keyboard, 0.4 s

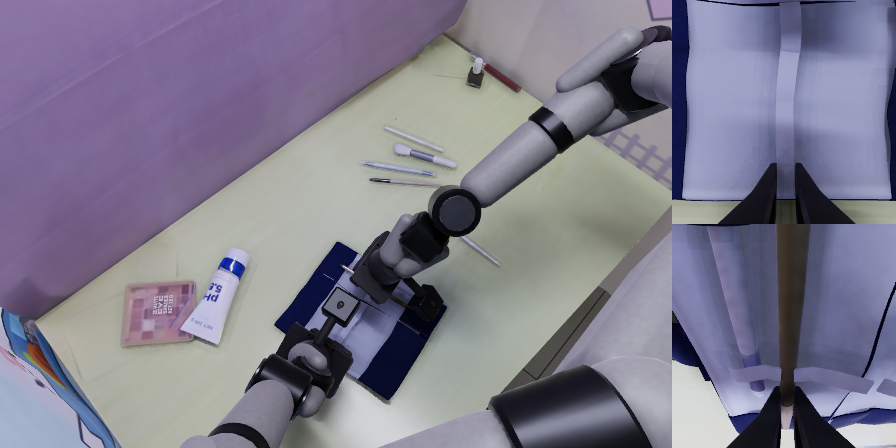R 48 866 407, -32 92 22, -56 0 -83, 7. L -8 865 279, 28 86 42, 83 0 -56, 10. Camera 889, 0 86 51, 100 0 0

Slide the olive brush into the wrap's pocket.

R> x7 L> x10
